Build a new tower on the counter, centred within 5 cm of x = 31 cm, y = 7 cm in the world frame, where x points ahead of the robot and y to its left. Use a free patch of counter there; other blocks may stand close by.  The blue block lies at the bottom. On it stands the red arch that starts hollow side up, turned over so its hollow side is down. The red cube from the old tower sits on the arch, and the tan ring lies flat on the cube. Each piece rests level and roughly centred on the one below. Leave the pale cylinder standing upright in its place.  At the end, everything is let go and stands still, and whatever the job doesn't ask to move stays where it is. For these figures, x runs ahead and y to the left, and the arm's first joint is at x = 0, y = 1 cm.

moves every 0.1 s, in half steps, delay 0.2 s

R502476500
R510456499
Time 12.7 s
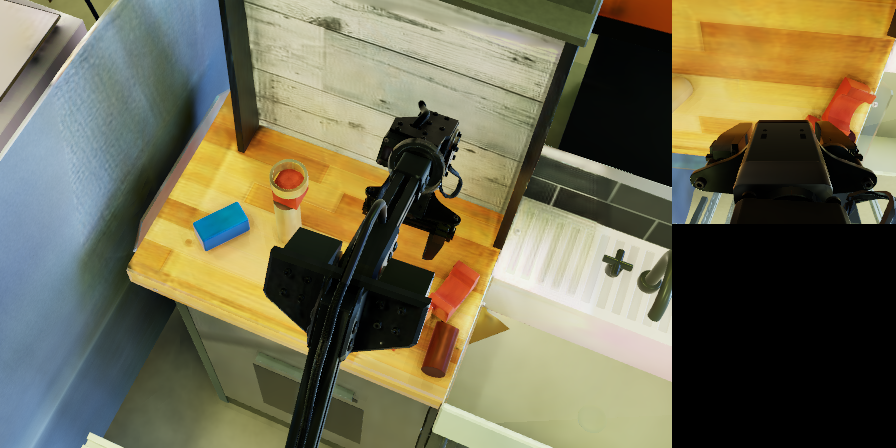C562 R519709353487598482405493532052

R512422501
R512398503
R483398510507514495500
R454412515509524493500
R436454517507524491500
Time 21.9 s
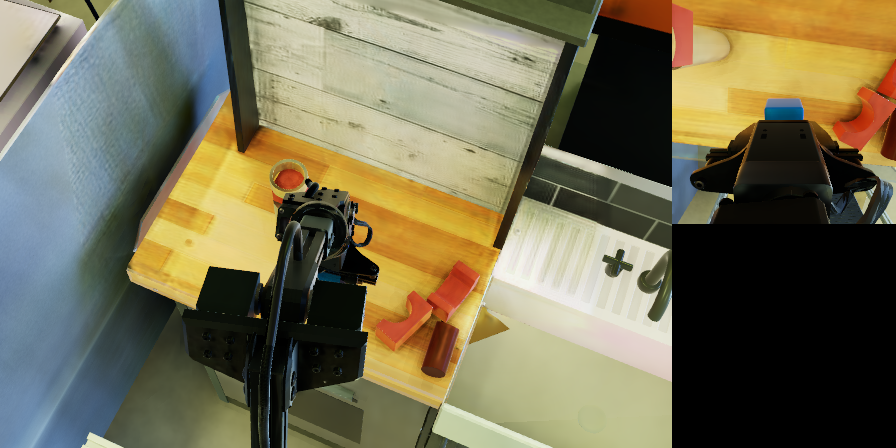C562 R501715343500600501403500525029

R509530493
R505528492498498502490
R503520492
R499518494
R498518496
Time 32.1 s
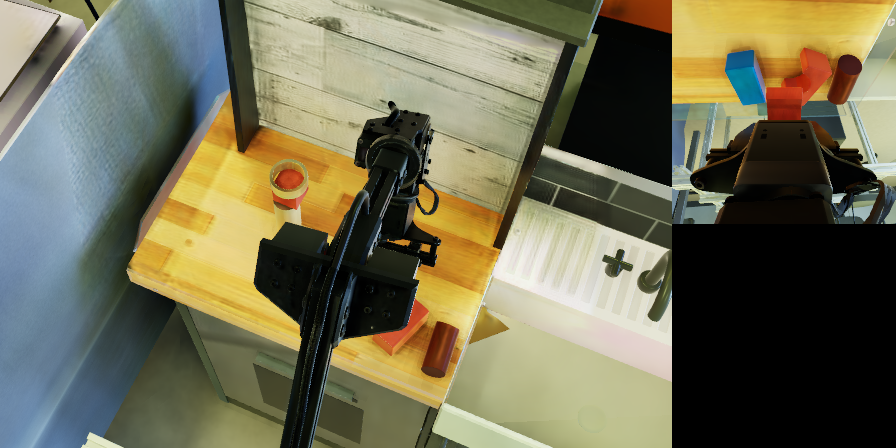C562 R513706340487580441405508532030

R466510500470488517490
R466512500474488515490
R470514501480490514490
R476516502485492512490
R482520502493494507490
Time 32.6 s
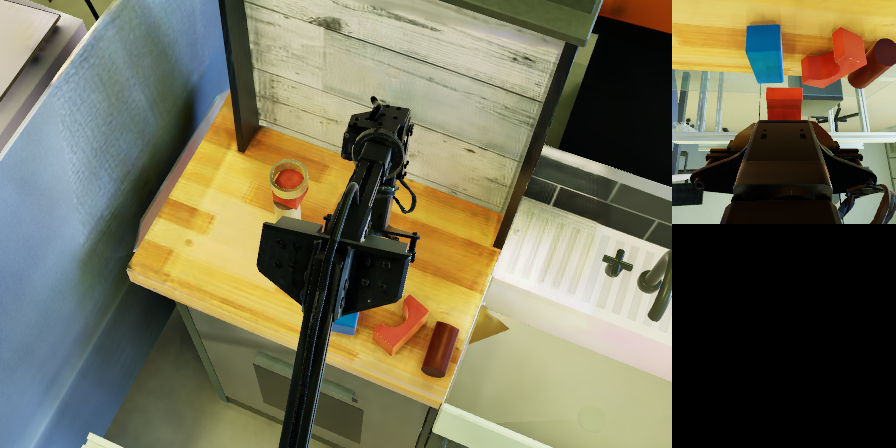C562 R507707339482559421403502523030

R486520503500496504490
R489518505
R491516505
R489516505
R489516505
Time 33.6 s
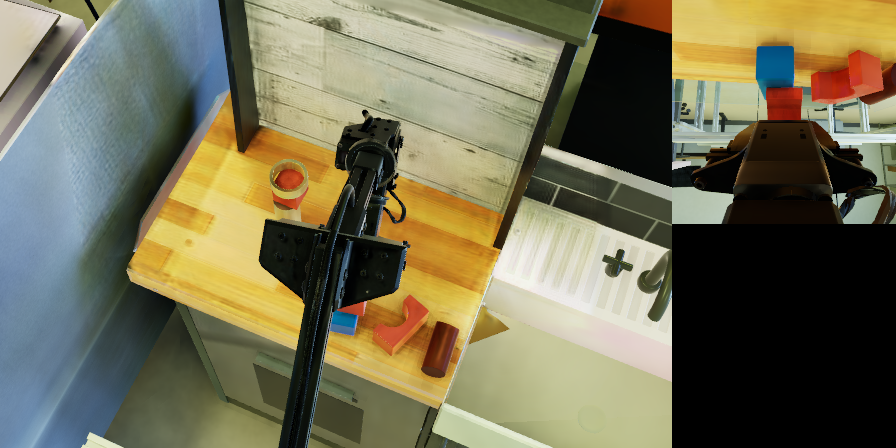C562 R505712339482553417402501522030

R491502505
R492502503
R494500501
hold
hold
hold
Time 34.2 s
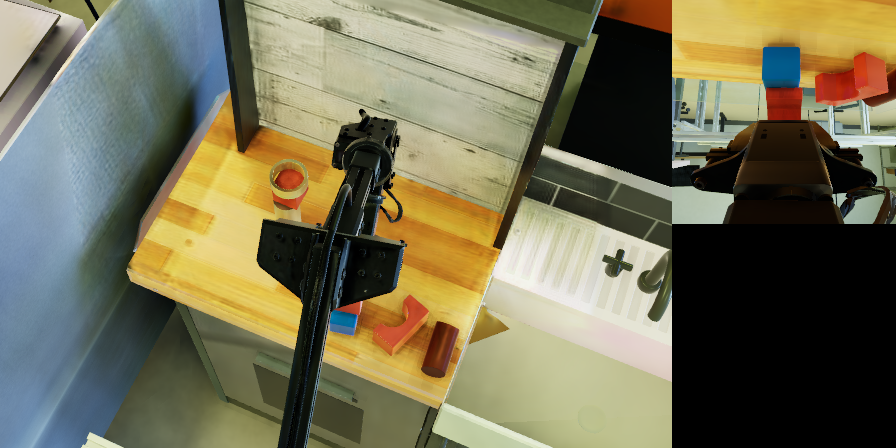C562 R504712339482554418402499521030

R500500500500498500523
R500500502500500500523
R500500500500500500520
hold
hold
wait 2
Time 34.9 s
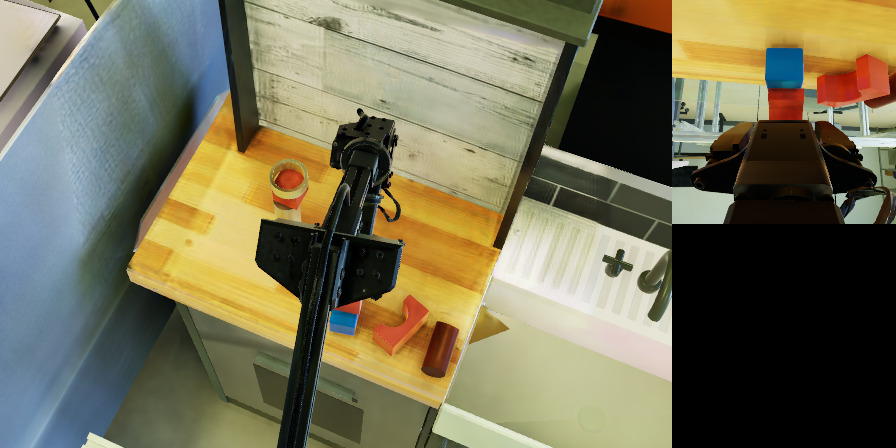C562 R504713339482554418402499520052

R500498498504500498500
R500496496508500499500
R502494496508500497500
R502494498510502497500
R502496500516502498500
R500496498521500496500
R502494498529500493500
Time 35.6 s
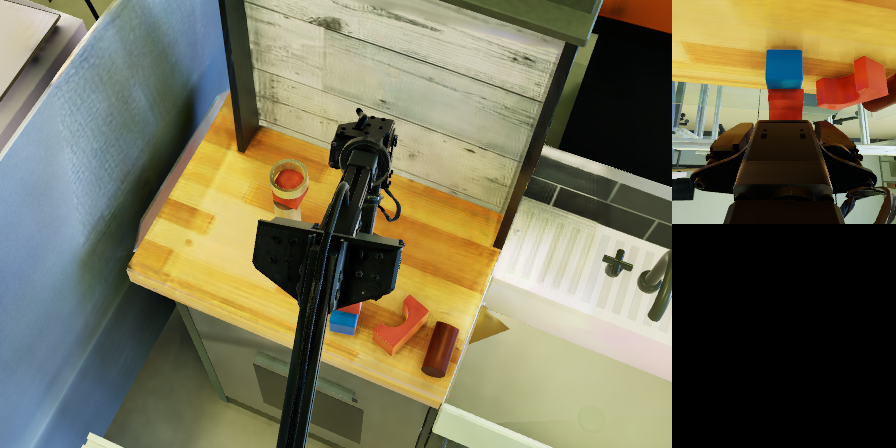C562 R504713340483559421402499520052

R502494500537502492500
R500492500539502492500
R500488500539500492500
R502490500539500492500
R502490498539502492500
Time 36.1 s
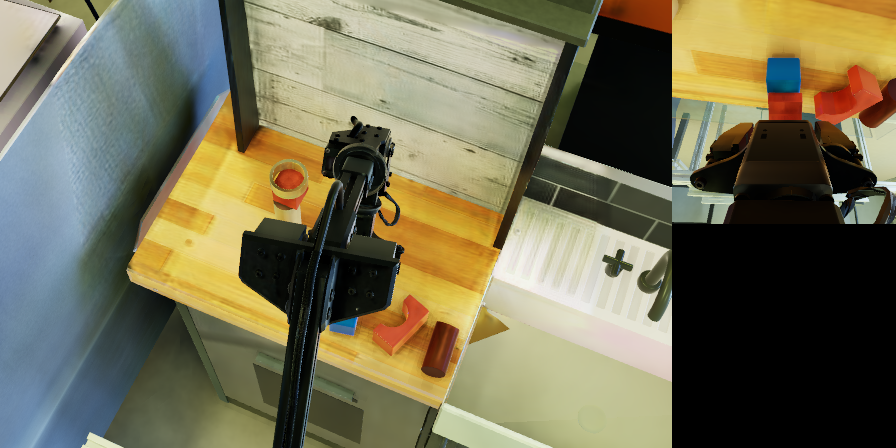C562 R504714340488581442402499520052

R500490498539502492500
R502490498541502492500
R504490498539502492500
R506490499539502492500
R504492496539502492500
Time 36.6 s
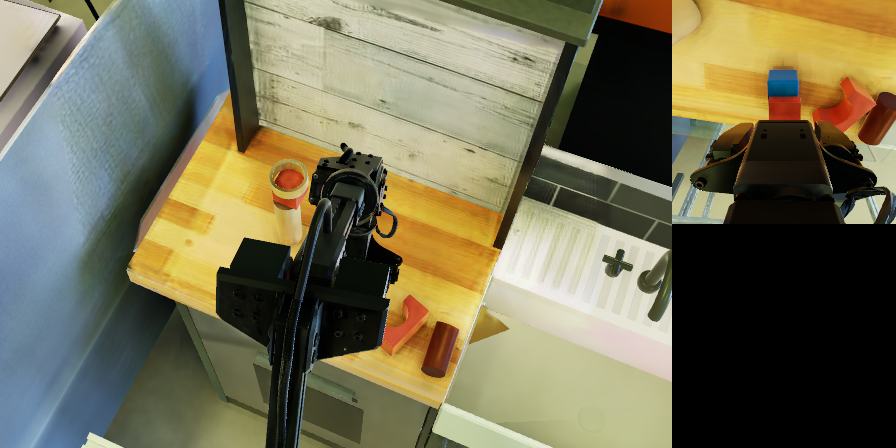C562 R504713340494596474402499520052

R504492496539502492500
R504490496539502492500
R502490496539502492500
R502492496539500492500
R502492496539500492500
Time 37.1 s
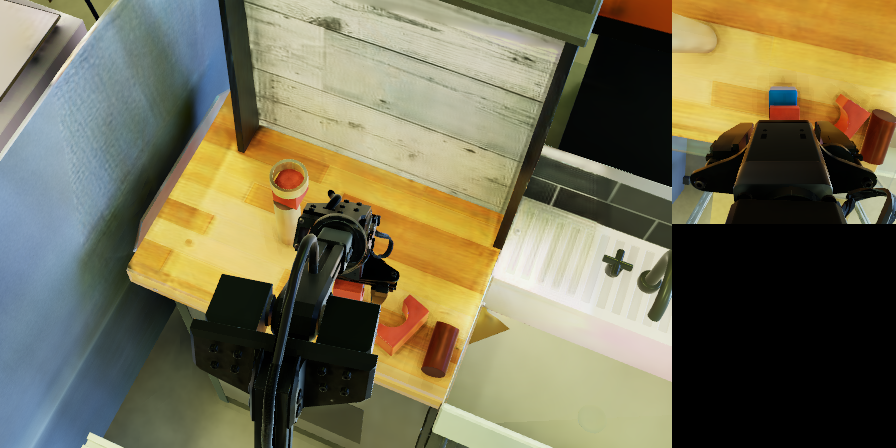C562 R505713341501600509402499520052

R499494494537502490500
R498494496535502490500
R496496496535500490500
R499496494537500492500
R499500492535500496500
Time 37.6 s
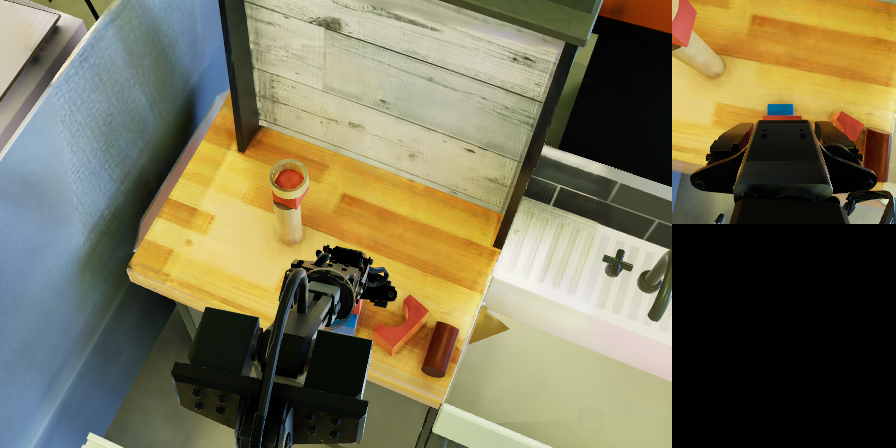C562 R505711341509591539402500521052

R501502490531498495500
R503506490518500498500
R501508488508500501500
R501506490506500499500
R505504490506502499500
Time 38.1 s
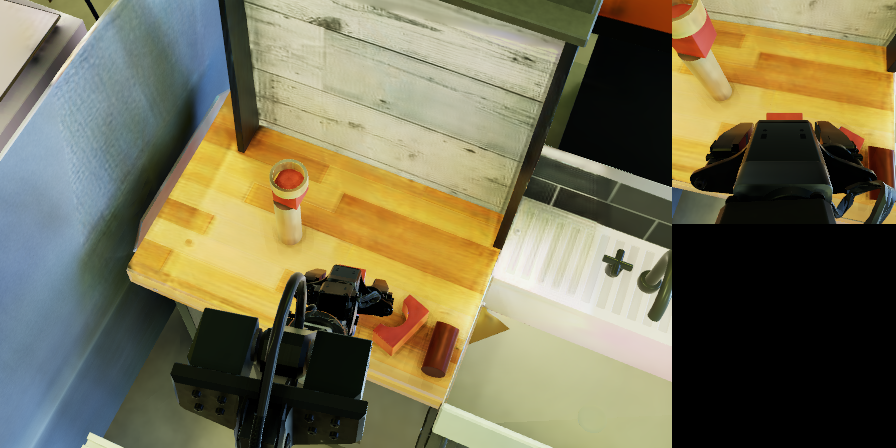C562 R505710342513575565402500519052

R505504492506504499500
R505504492506504499500
R505506490
R503506490
R503504492
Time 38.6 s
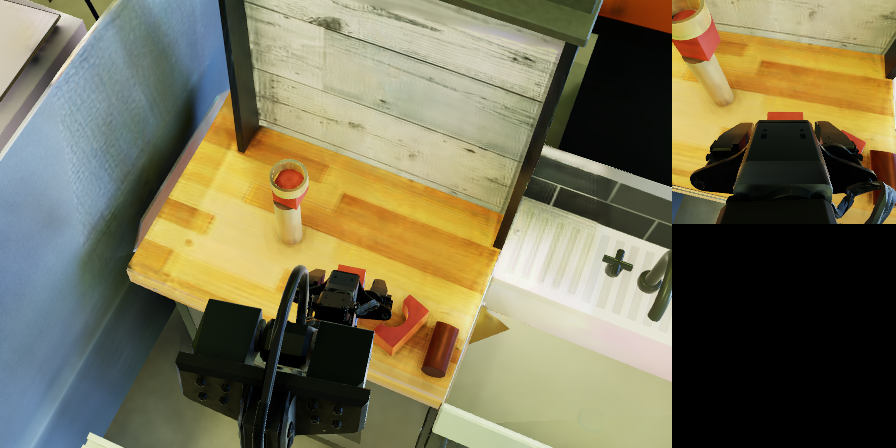C562 R505710342513569571402499519052

R505502492
R505502494
R504502496
R502502496
hold
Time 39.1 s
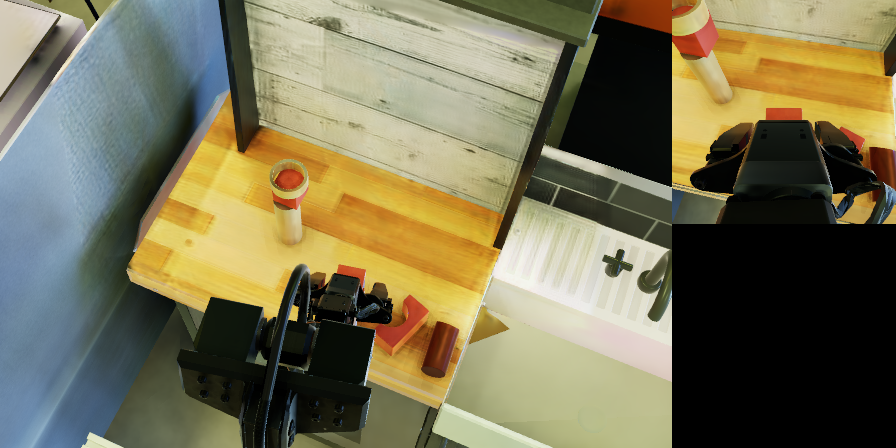C562 R505710341514569571402499520052

hold
hold
hold
R500500500500500500460
R500500502500498500460
R500500500500500500462
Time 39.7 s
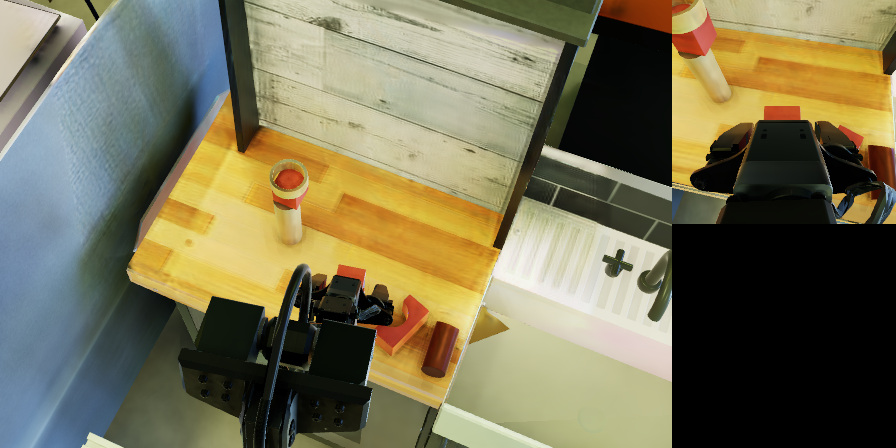C562 R505710341514569571402499520045

R500500500500502500471
R500500500500498500471
R500500500500498500471
R500488502492500501490
R499476506485500505490
